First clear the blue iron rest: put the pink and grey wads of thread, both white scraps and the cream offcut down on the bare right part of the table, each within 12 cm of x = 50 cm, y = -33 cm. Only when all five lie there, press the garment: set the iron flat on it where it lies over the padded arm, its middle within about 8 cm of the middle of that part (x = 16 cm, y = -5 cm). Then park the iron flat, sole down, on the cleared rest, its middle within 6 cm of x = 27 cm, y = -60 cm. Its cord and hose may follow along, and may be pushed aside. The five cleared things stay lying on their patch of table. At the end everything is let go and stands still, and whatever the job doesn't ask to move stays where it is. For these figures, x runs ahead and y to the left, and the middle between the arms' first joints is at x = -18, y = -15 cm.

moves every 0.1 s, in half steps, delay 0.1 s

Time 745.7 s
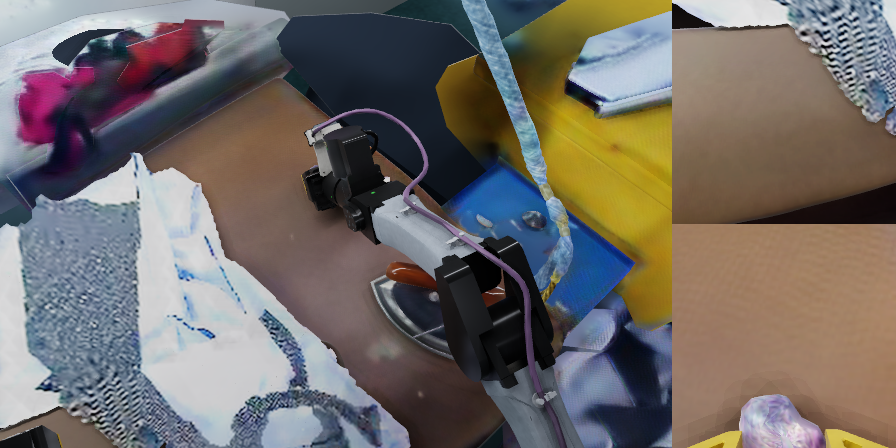C556 R491701414463558573589501545023 L429628274483589543593499538093

R488494505509500505520
R488496505507502504500
R490496506507502504500
R491496504507502504500
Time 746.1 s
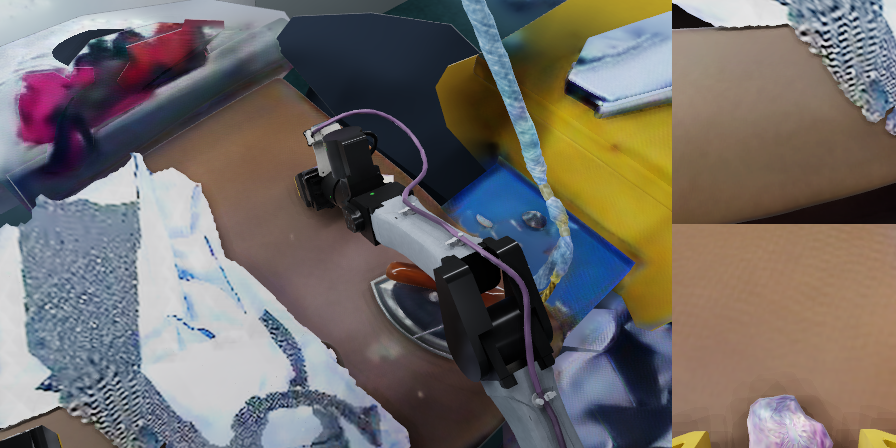C556 R491700414463557573589500545044 L429628274483589543593499538093

R492496502505500503500
R496496502
R499496502
R499494502
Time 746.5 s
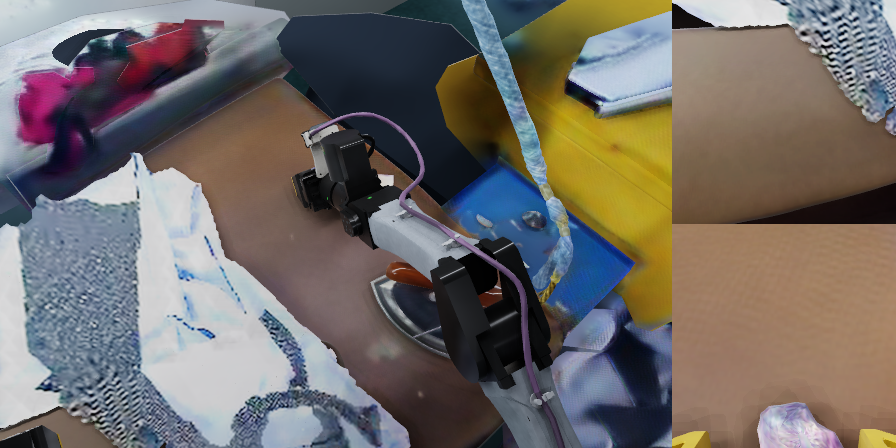C556 R489701414463555574589500545044 L429628274483589543593499538093

R499494502
R499496502
R499496502
R499496502
R499496502
R499496502
R499496502
R499496502
R499496502
R499496502
R499496502
R499496502
R499496502
R499496502
R499496502
R499496502
R499496502
R499496502
R500496500
R500496500
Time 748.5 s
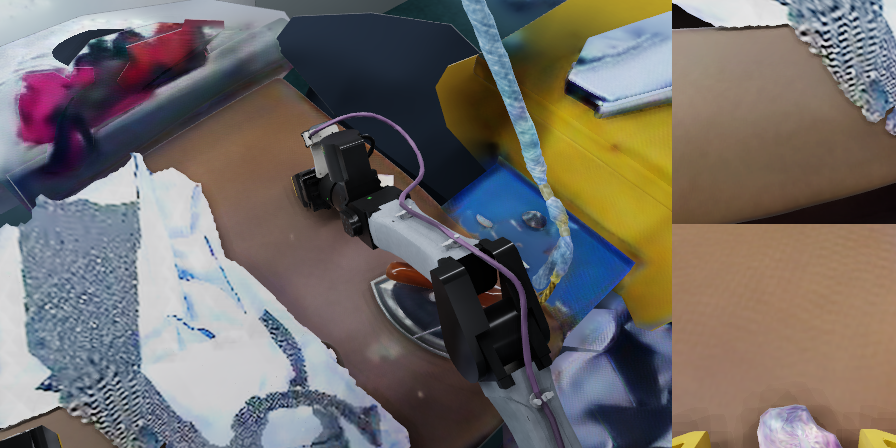C556 R489701414462555575589501545044 L429628274483589543593499538093

R500496500
R500476500
R500456500
R500430500
R500408500
R506382494
R509360484498500499500
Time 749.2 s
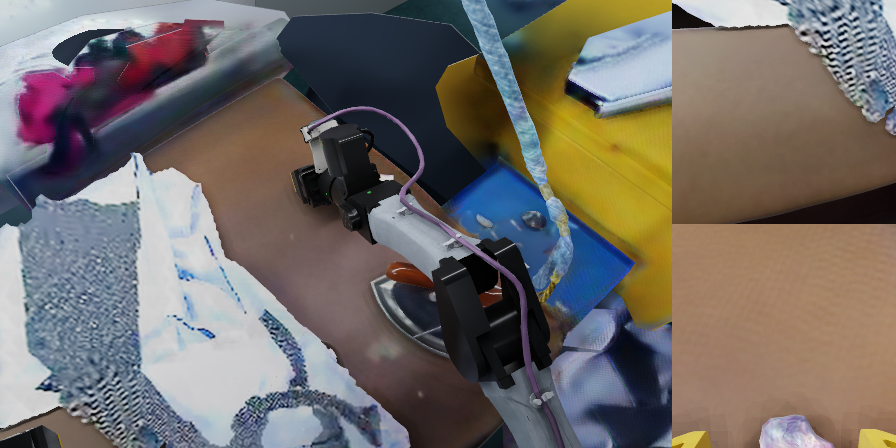C556 R489698415463556574589500545044 L429628274483589543593499538093

R522346466494498499512
R518352473499498502512
R525352461497498501506
R534372444490496497500
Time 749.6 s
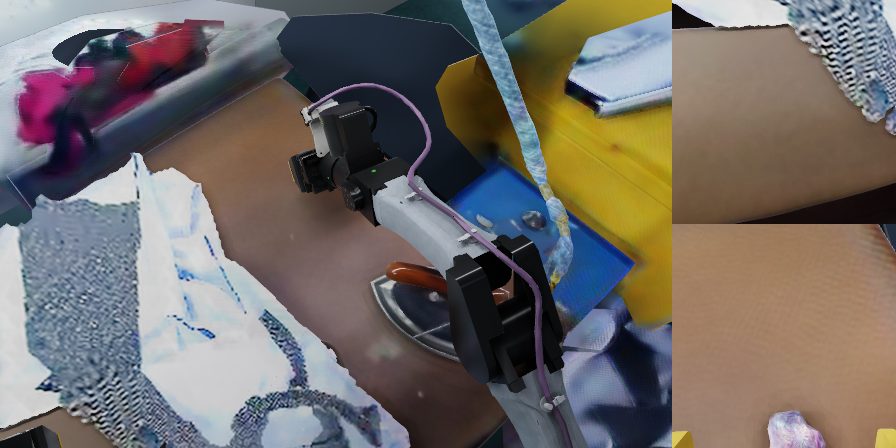C556 R490686412464559572589500545055 L429628274483589543593499538093

R548394424481496494500
R556400410477494492500
R558400402477492492500
R558400395476492493500
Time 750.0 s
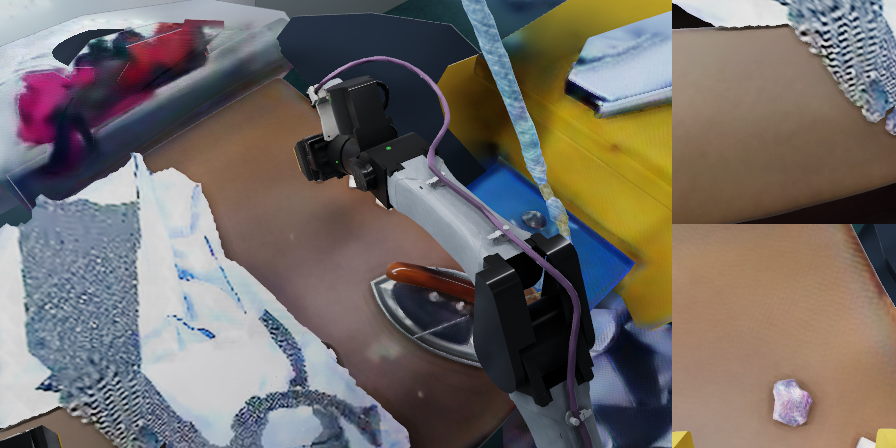C556 R495672404465564569589500545055 L429628274483589543593499538093

R562402391476490493500
R569406387476490493500
R574412383476490493500
R581414378478492494500
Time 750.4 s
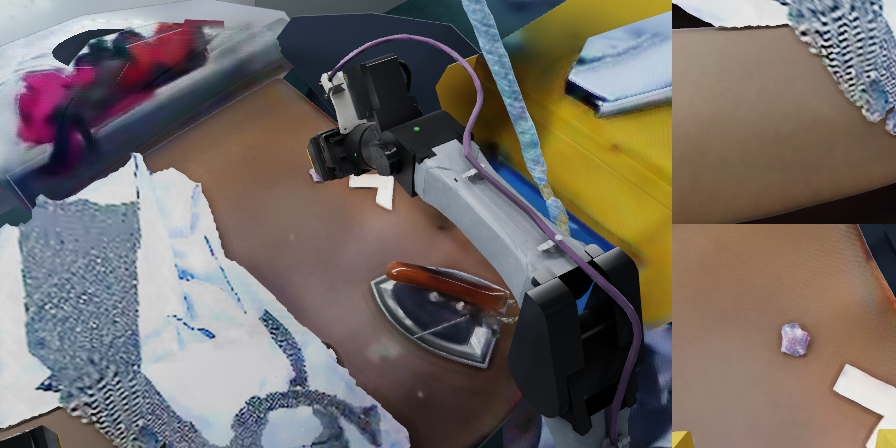C556 R501659392466571562589502546055 L429628274483589543593499538093

R583416375478492494500
R589418373480492495500
R593418373480490495500
R592432382482492495500
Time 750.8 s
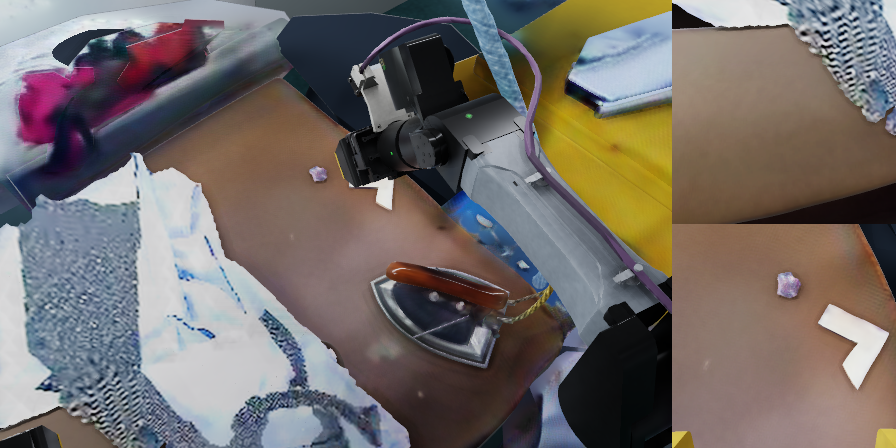C556 R511646378468575557588503547055 L429628274483589543593499538093

R588442394484492496500
R583456400484494496500
R563472418485492498500
R566474425486494497500
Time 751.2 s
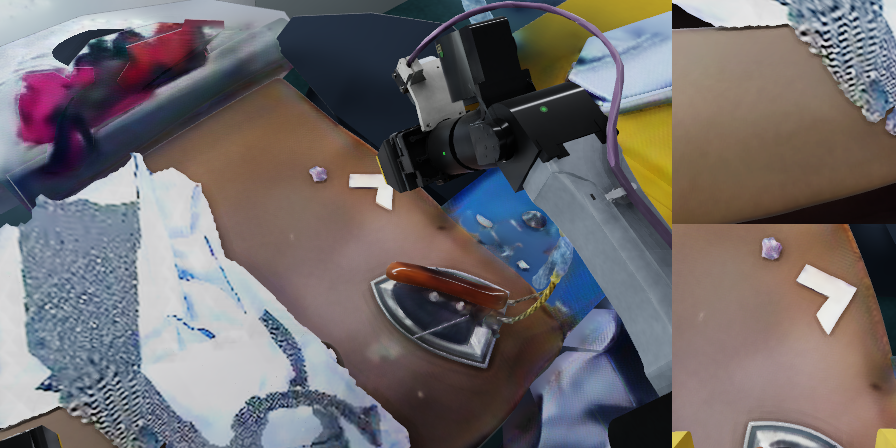C556 R524636367470578554589502546055 L429628274483589543593499538093

R574472427488494498500
R587464425489496499500
R572462431493496500500
R572466438494496499500
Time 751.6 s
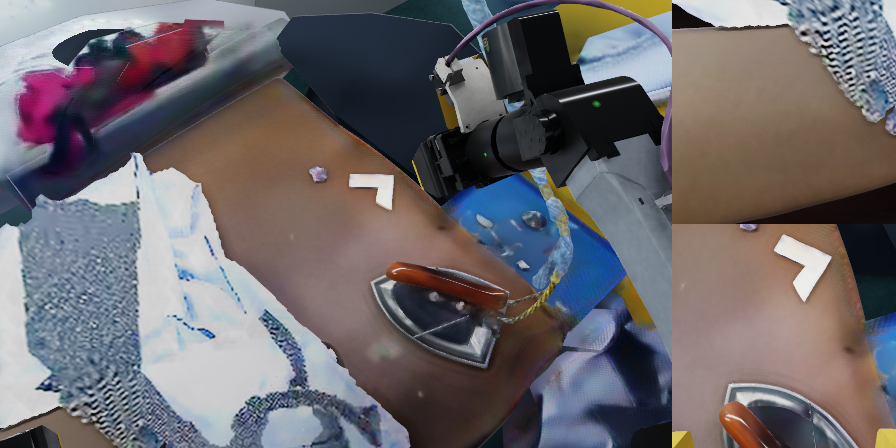C556 R535633363473580553590502544055 L429628274483589543593499538093

R575472446492494498500
R581476452491496500500
R586472462494498499500
R584468470498496499500
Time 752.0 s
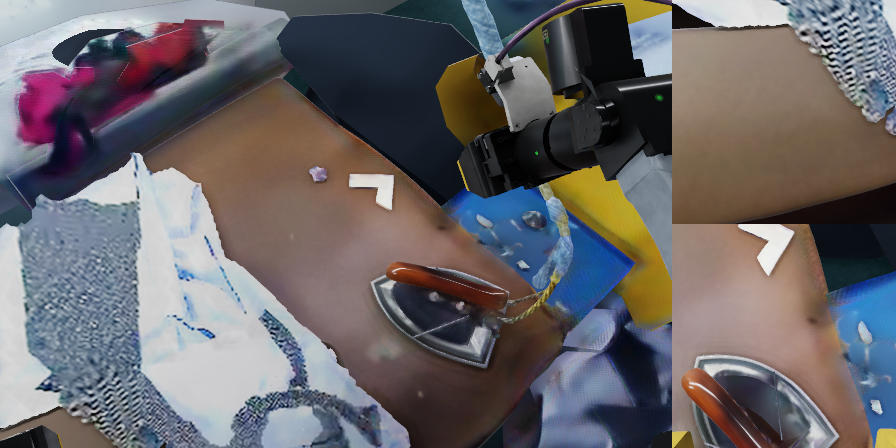C556 R546632361476583551591501541055 L429628274483589543593499538093

R571468472
R571480481497494501500
R570492490494494499500
R570504498491496500500
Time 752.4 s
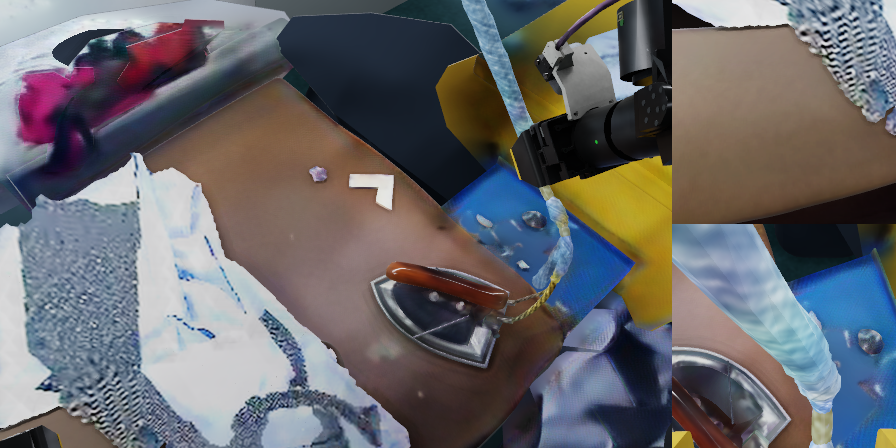C556 R559628363480582554593498538055 L429628274483589543593499538093

R570518506491496500500
R569526505490494501500
R567524508492494502500
R546514501494492503500
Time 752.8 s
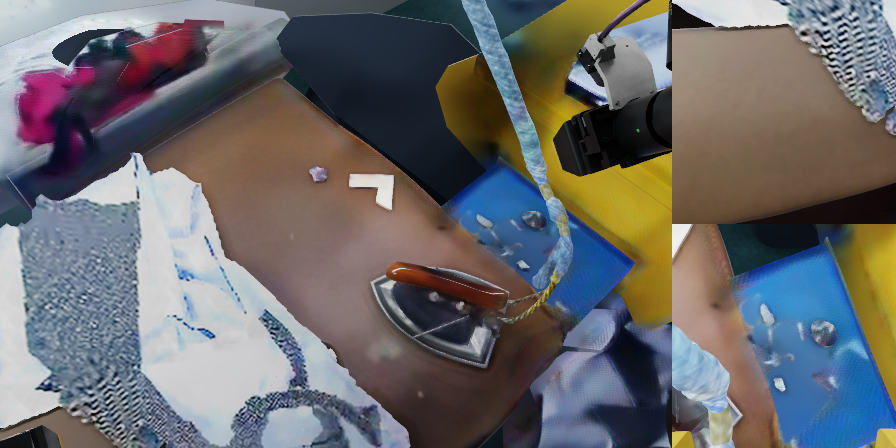C556 R575631369485583553594495534055 L429628274483589543593499538093

R538522501494490503500
R537530503493490505500
R549538512494490506500
R539532508494492506500
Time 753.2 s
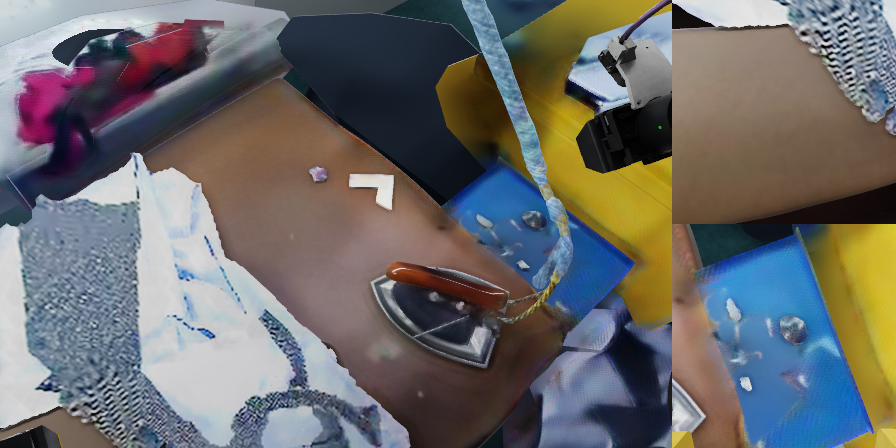C556 R581636372486585551594495535055 L429628274483589543593499538093

R533538512497490505500
R524538518501486505500
R528546528501486505500
R525542521500488507500
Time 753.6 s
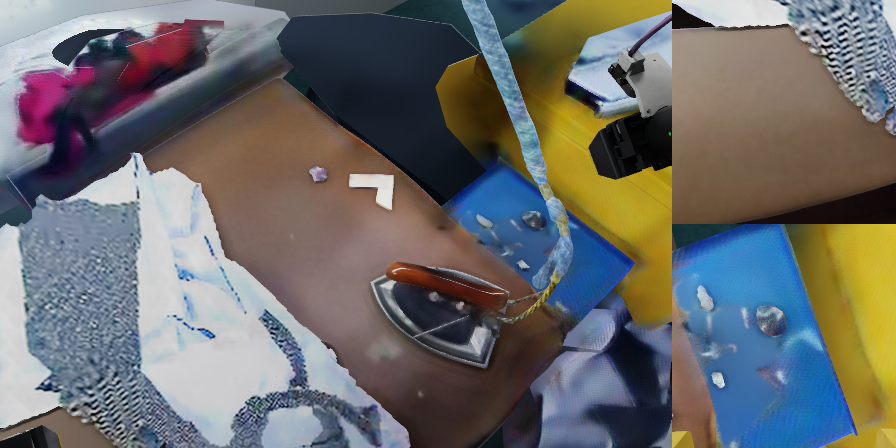C556 R588644376486587548593495536055 L429628274483589543593499538093

R516556521496488507500
R506558522498486508500
R504566525498484508500
R502554517498486508500
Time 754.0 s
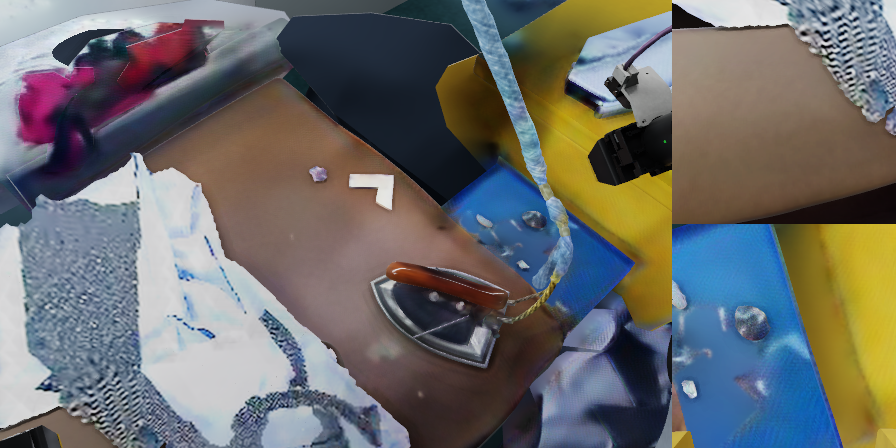C556 R592655382484588545592496540055 L429628274483589543593499538093

R492562514494486506500
R481566512493486505500
R471576514488484505500
R473568507488486505500
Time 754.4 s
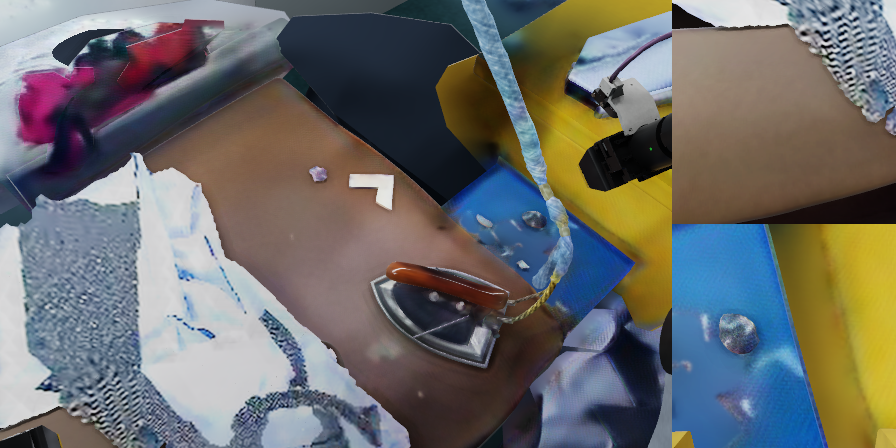C556 R592663385483589543591497542055 L429628274483589543593499538093

R460570505487486502500
R456558505491486500500
R456556505490488497500
R461562501488488498500
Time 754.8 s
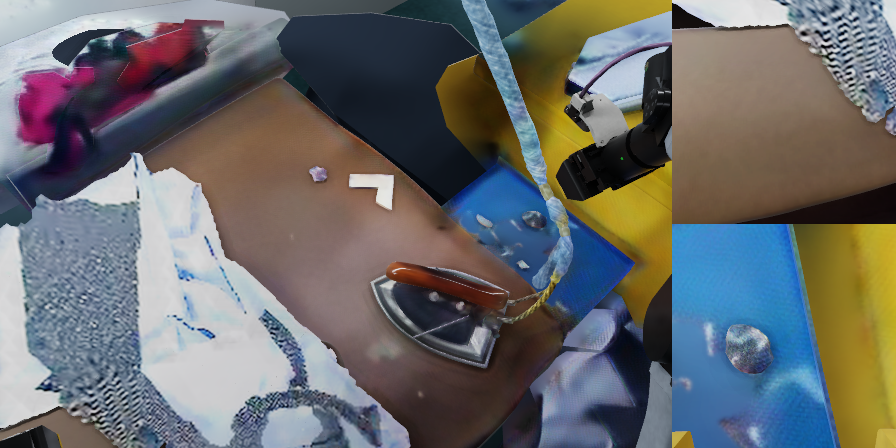C556 R587673389481591538588499547055 L429628274483589543593499538093

R476554493487492499500
R488546489488494500500
R495534488493496500500
R493530489495496501500
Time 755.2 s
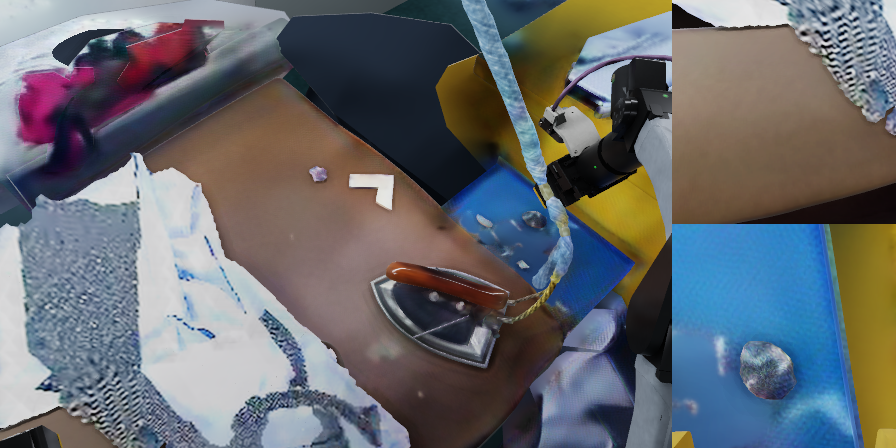C556 R583680390482592534587499549055 L429628274483589543593499538093

R490534485495496501500
R489538482492496502500
R488536481492496502500
R488530484492496502500
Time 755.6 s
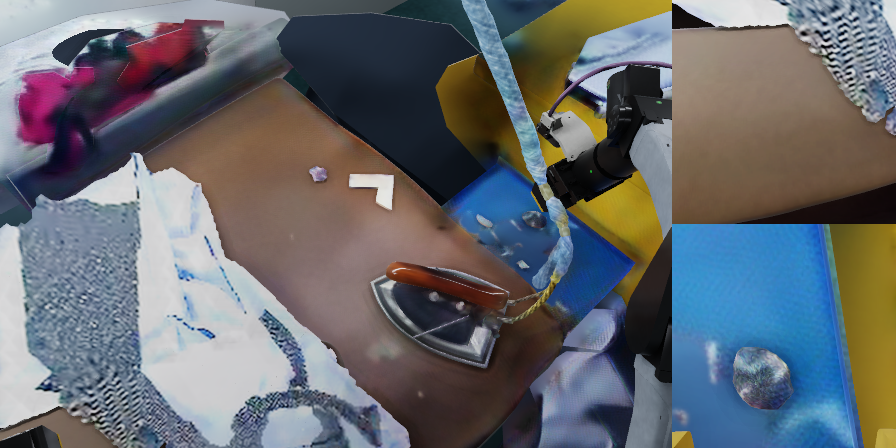C556 R583683391482592534587499550055 L429628274483589543593499538093

R489534482492496502500
R490532481492496502500
R491530479492496502500
R491524479492496502500
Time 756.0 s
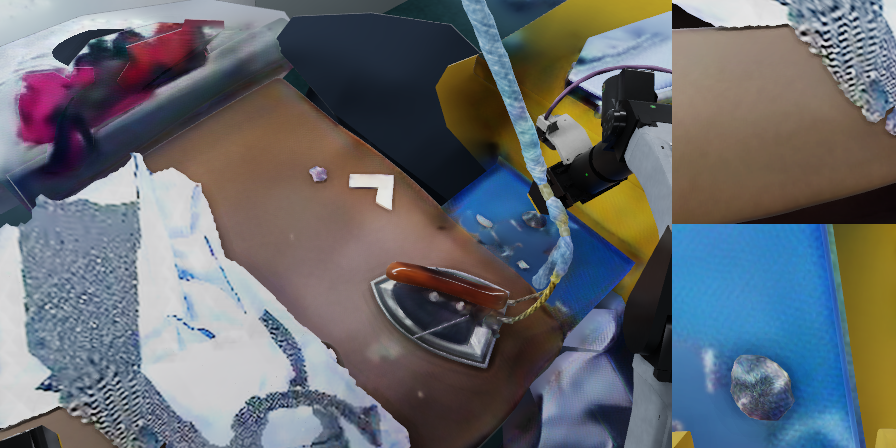C556 R582685391482592534587498550055 L429628274483589543593499538093

R490518481492496502500
R491516479491496504500
R491516479491496504500
R491516479491496504500
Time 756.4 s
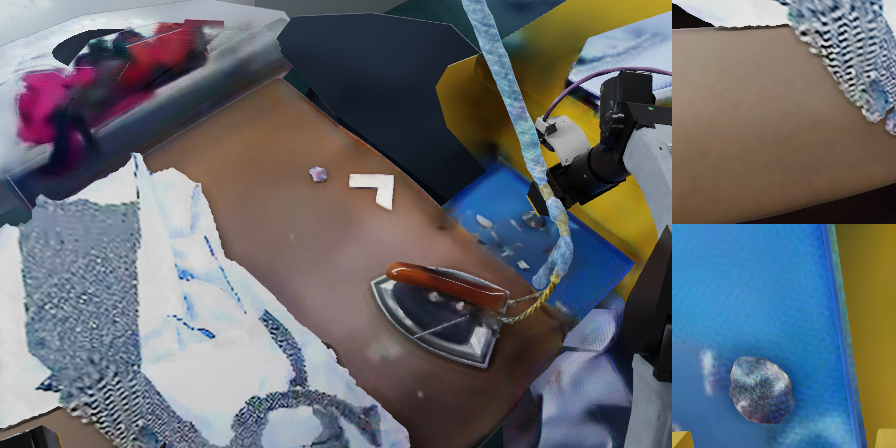C556 R582686391483592534587498550055 L429628274483589543593499538093

R492512482492496502500
R494506487494498503500
R494502490
R494502490
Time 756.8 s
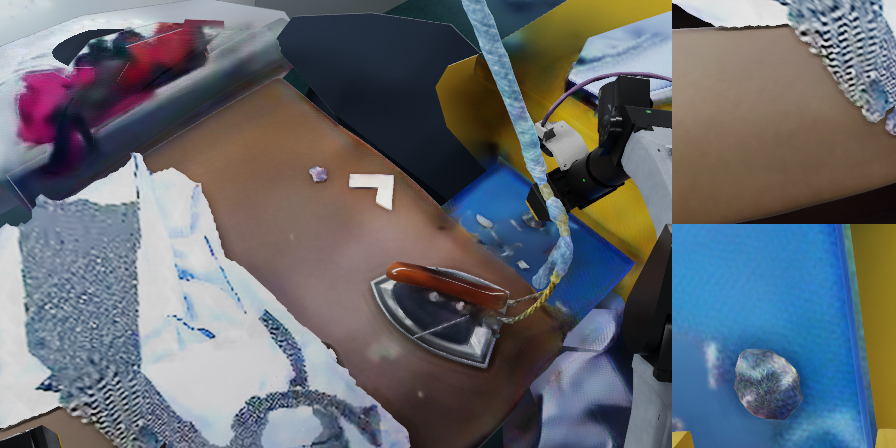C556 R582688390482593532586499551055 L429628274483589543593499538093

R495502493
R496500495
R497500498
hold
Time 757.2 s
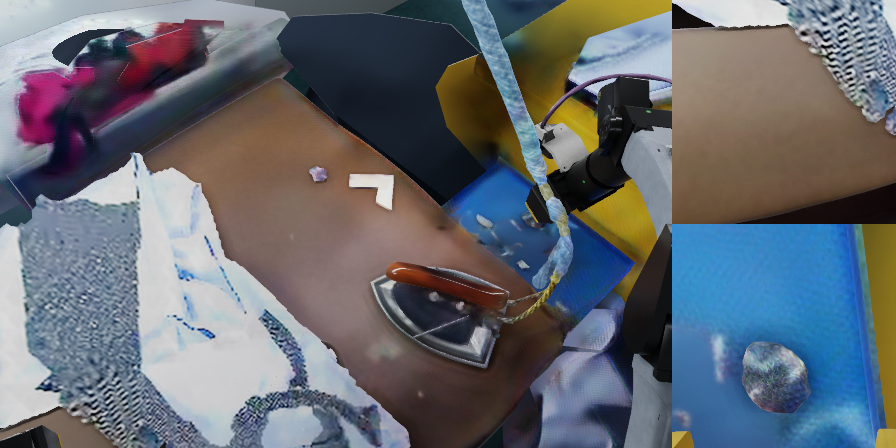C556 R582688389482593531586500551055 L429628274483589543593499538093

hold
hold
hold
hold
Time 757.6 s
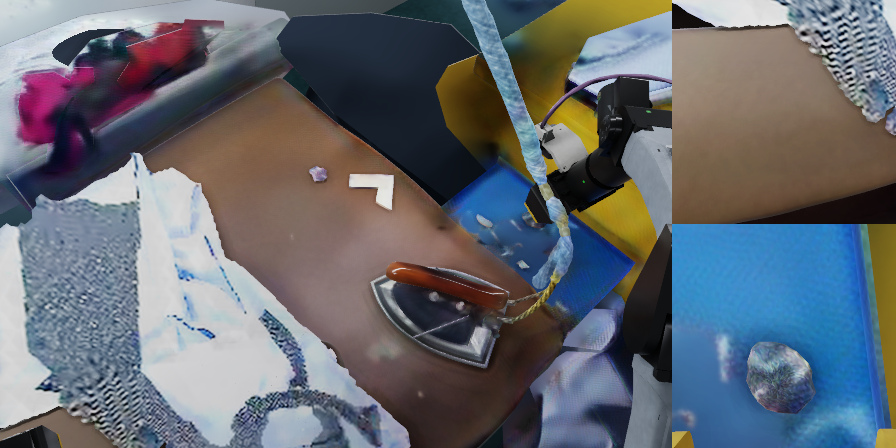C556 R581688389481593530586501551055 L429628274483589543593499538093

R495520504503494499494
R492538507503490499494
R489550507500486500500
R490542517504488500500
R495532520507490500500
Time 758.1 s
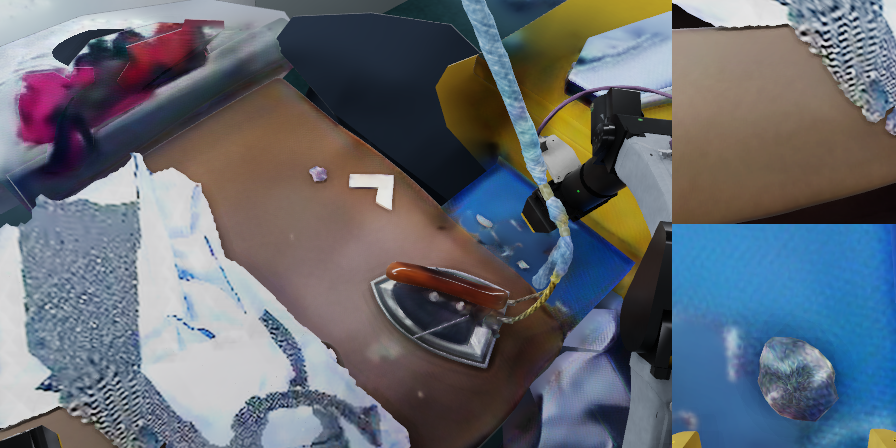C556 R580696387479594525583504555050 L429628274483589543593499538093

R499518522511494497500
R500514521511496497500
R499516518510496499500
R499516518510496499500
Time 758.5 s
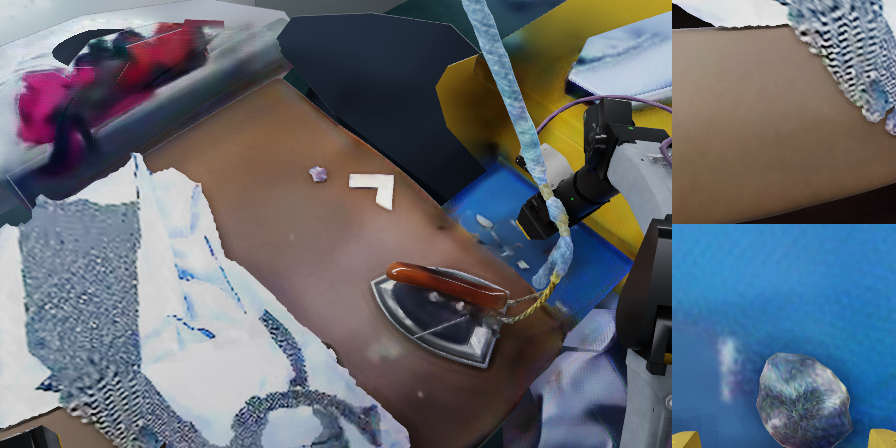C556 R579698388478594525582504557050 L429628274483589543593499538093

R499518518510496499500
R499518518508498498500
R499514518507498500500
R500508516507498500500
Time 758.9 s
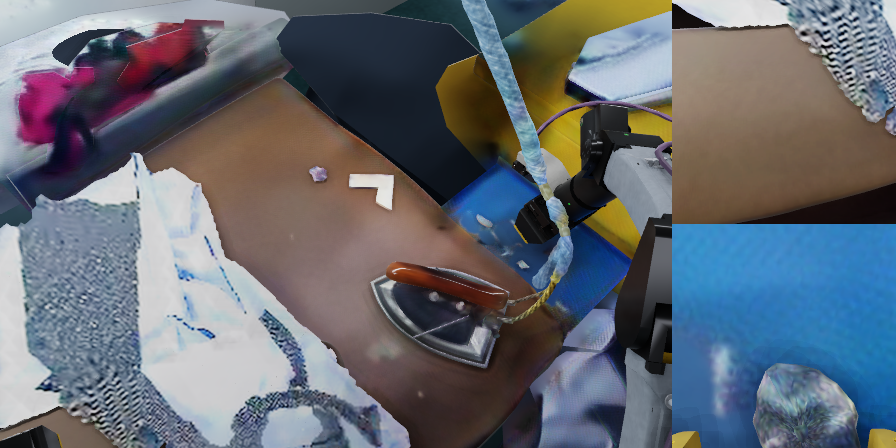C556 R579702388478594525581503558050 L429628274483589543593499538093

R503502515507498500500
R503500515508500498500
R503502515507500500500
R501502514507500500500
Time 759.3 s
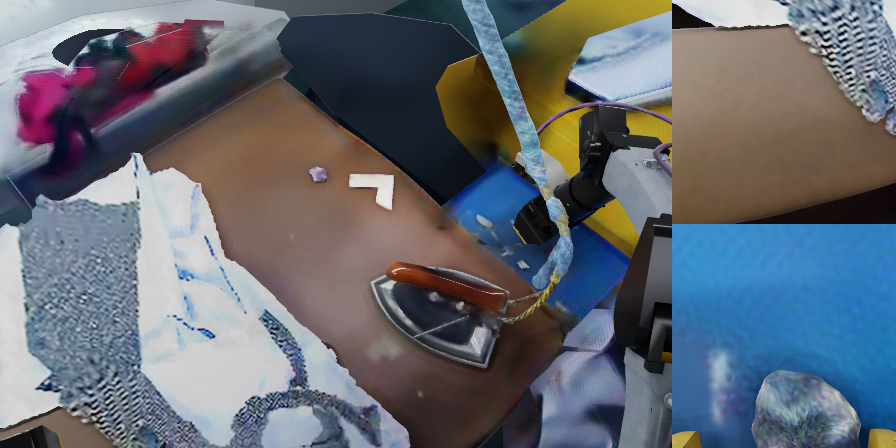C556 R579702388478594526581503558050 L429628274483589543593499538093

R501500510
R500500507
hold
hold
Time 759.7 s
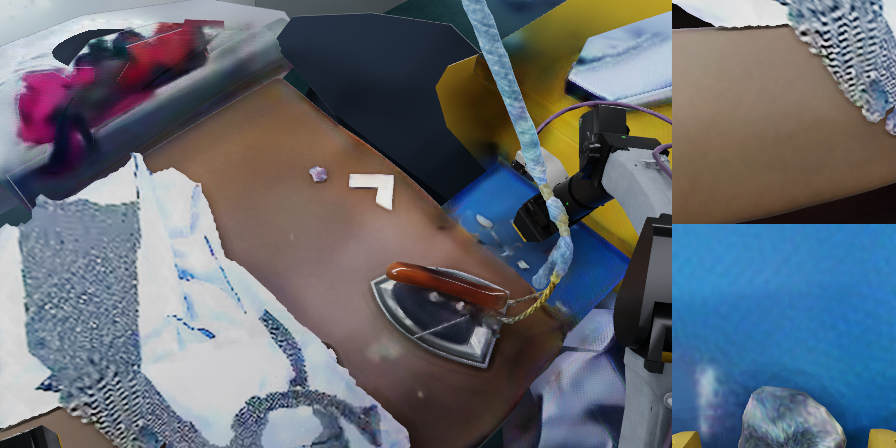C556 R579702390478593528581502559050 L429628274483589543593499538093

hold
R502500501501500498460
R502500501501500498460
R502500497498500499469
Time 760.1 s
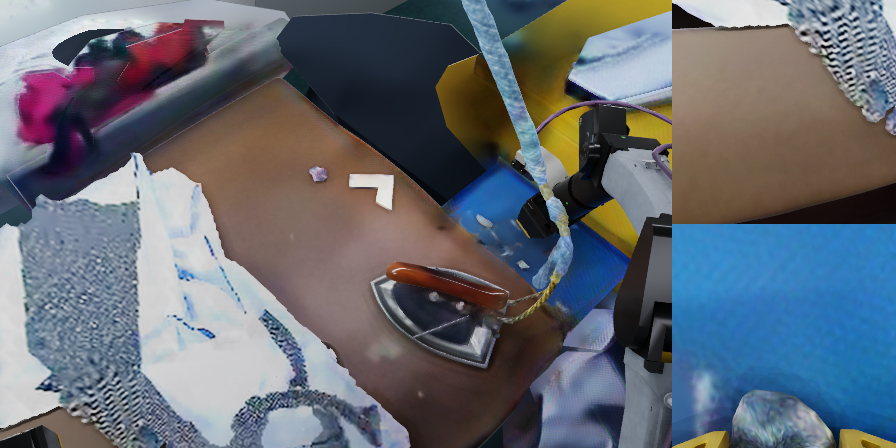C556 R579702390478593529581501559029 L429628274483589543593499538093

R500500496498500499473
R500500496498500499473
R500500496498500499473
R500500496
R500500496
R500500496
R500500496
R500500496
R500500496
R500500496
R502500497
R500500496
R500484496
R502470497
R501450498
R501430498
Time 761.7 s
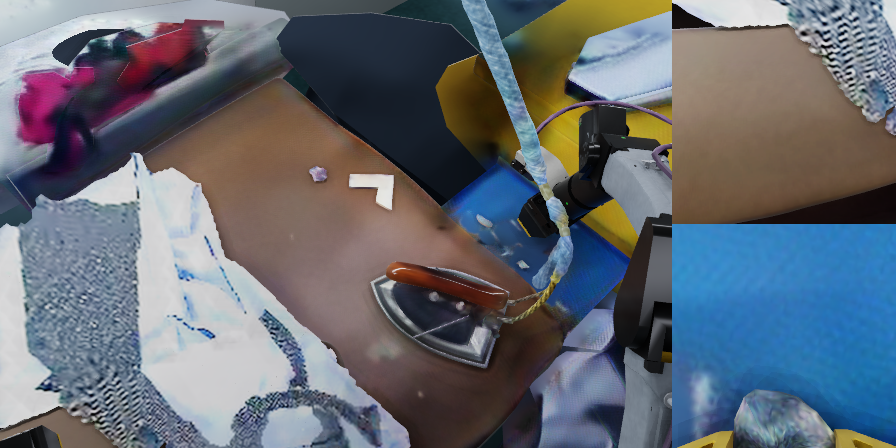C556 R579702390478593529581501559027 L429628274483589543593499538093

R507400500
R512374507507502500490
R534348497516506500490
R552332481520510502490
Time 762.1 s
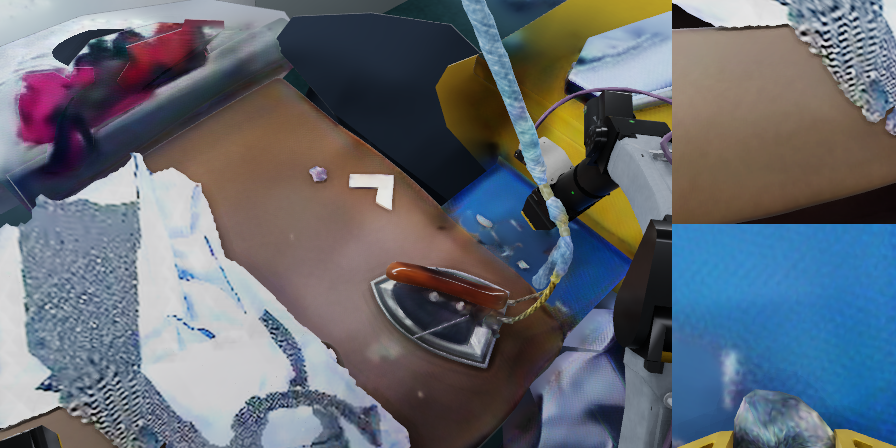C556 R579694389477594526581503559027 L429628274483589543593499538093

R546356480517508503490
R552342474521510503490
R548336468523510504490
R533360475523508504490
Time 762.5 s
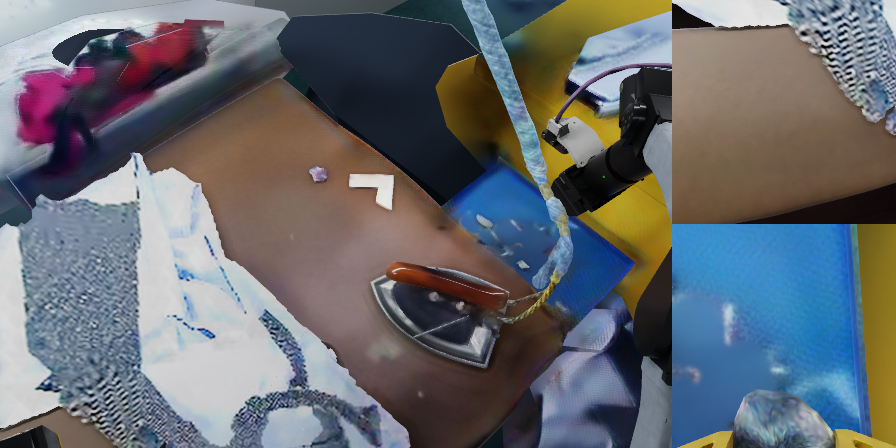C556 R586679385479593530583501555027 L429628274483589543593499538093

R522342466526508503490
R510332458524510502490
R491326439521512503490
R491360451517510503490
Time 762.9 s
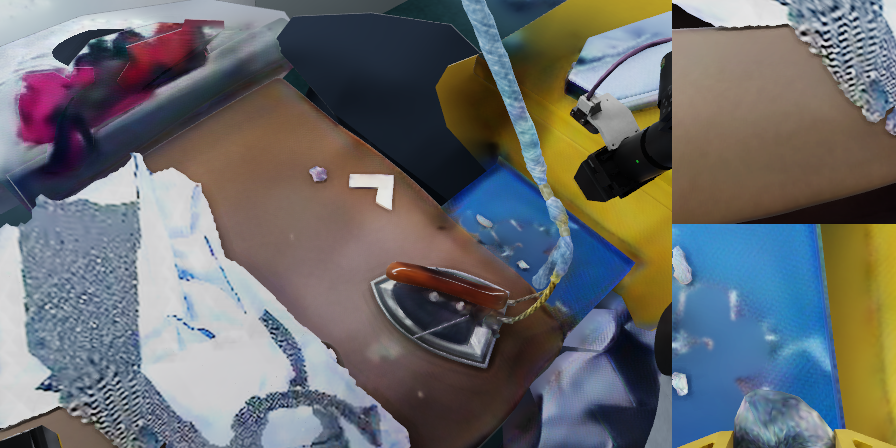C556 R587663381481591537585496553027 L429628274483589543593499538093

R482358446517512503490
R463366440514512503490
R442356428514512503490
R450374446516508500490
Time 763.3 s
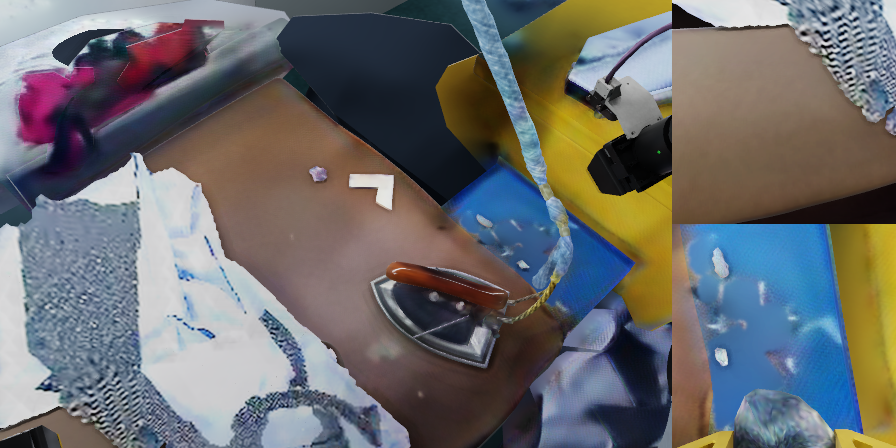C556 R584649372481590540586496550027 L429628274483589543593499538093

R448388450518506501490
R454410455515508502490
R447420451512508502490
R456434456510506503490
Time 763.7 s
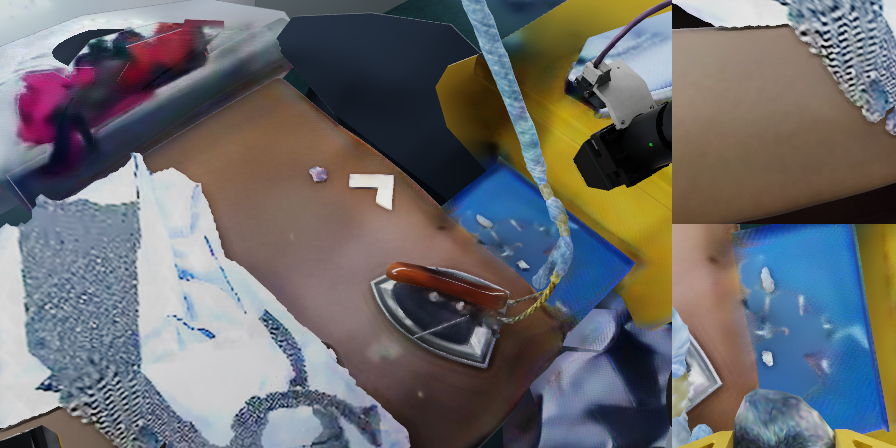C556 R574638366479588543586495551027 L429628274483589543593499538093

R452440459511506504490
R447448460510506506490
R432450459510504506490
R421450469514502508490
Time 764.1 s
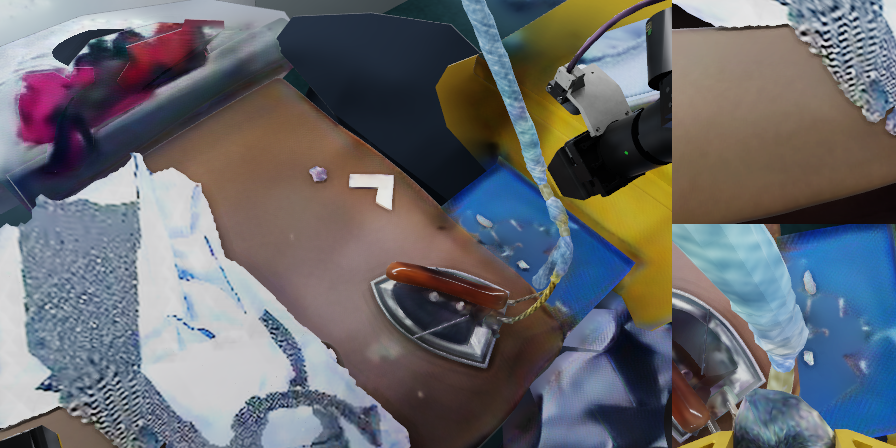C556 R563635360477588541584497554027 L429628274483589543593499538093

R422452479516502509490
R436456491518504508490
R437464510521506507490
R435468521521508507490
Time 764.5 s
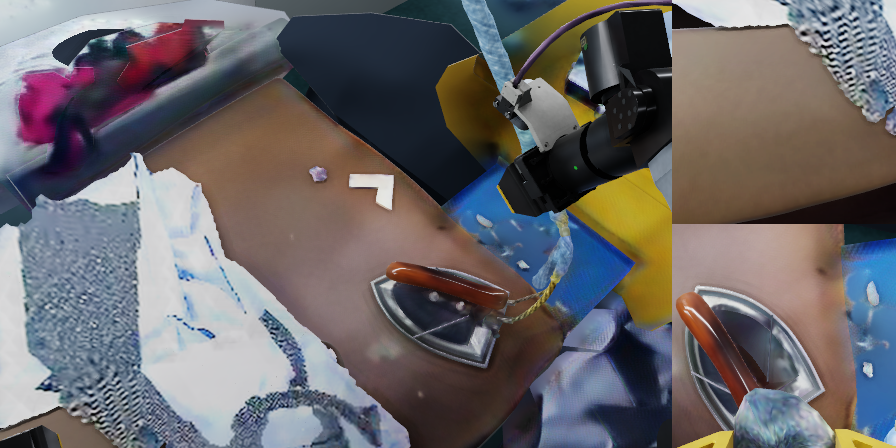C556 R549635354472588538581501558027 L429628274483589543593499538093

R431468528523508508490
R432474539525508509490
R435484550522508510490
R433494561520510509490
